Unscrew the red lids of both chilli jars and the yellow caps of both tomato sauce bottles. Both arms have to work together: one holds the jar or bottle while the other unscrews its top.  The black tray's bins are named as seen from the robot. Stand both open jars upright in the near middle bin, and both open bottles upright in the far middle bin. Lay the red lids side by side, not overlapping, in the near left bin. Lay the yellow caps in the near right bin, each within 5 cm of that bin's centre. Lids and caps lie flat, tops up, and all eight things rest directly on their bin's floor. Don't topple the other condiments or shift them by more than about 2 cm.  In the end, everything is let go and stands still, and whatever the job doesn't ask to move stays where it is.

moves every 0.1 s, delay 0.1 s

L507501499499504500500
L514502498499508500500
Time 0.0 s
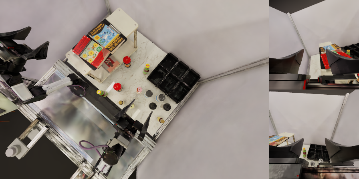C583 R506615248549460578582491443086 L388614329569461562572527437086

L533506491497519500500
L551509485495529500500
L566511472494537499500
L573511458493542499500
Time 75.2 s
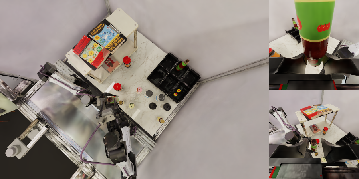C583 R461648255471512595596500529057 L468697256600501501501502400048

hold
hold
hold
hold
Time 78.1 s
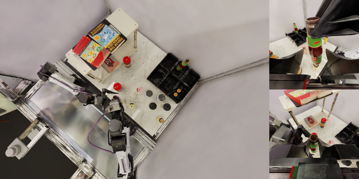C583 R472670261490524597600501510031 L468690256600490502501494400086

R554457504515517499490 L499540500509501512500
R551458509515513497490 L499540500509501512500
R556457516515511494490 L499538499509501512500
R561455522516510491490 L500533498508501511500
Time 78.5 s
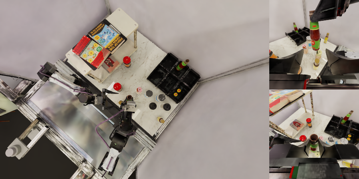C583 R494671262516526595598507481031 L467693257600493501501496400086

R567454525516511489490 L500526499507501509500
R572454526515513487490 L500518500505500506500
R574453526514515485490 L500510500503500503500
R577451525513517484490 L500503500
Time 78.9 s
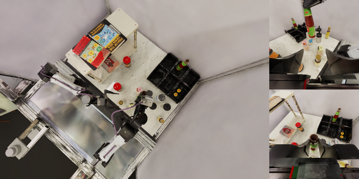C583 R517675270530529591593510466031 L467700256600500500500502400086

R581445522514520482490
R586437520515522480490 L500498501
R589436519514524480490 L500497501
R591436519513525480490 L500497501
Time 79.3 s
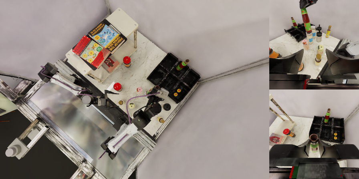C583 R541678279545530584587508451031 L467701256600501500500502400086

R588439524513523481490 L500497501
R586440528514521481490 L500497501
R580443535514517481490 L500497500
R576445541515514482490 L500497501
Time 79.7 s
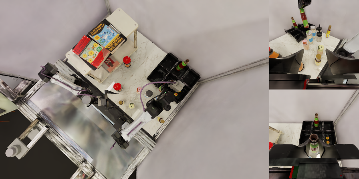C583 R566682289560532574577503436031 L467701256600501500500503400086

R569446548515510482490 L500497500
R563446554516507482490 L500497501
R556444556516505482490 L500497500
R550443556516503483490 L500498500
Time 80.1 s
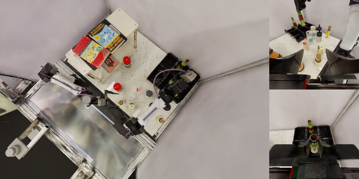C583 R587690305566531569572501431031 L467700256600501500500503400086

R540439546516502484490
R532436534515503484490
R520435518513503486490
R512434509512503487490
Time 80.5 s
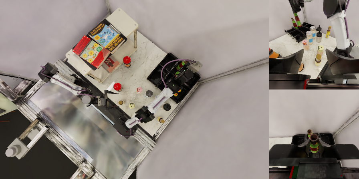C583 R599693319566527570572501431031 L468700256600500500500502400086

R505433502512503488490
R501432499512502488490
R500433498512502488490
R500433499512502487490
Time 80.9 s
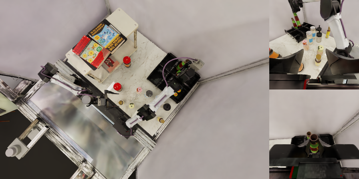C583 R600693320567527569572501431031 L467700256600500500500502400086

R500432499512502487490
R500431499513502487490
R500435499512502487490
R499445499510501489490
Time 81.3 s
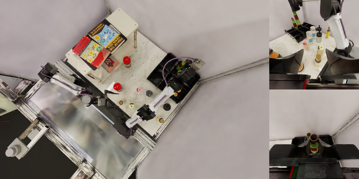C583 R601687320568522570571500430031 L467700256600500500500502400086

R499457498508501492490
R498467497506500494490
R498476496504500496490
R497484496503500498490
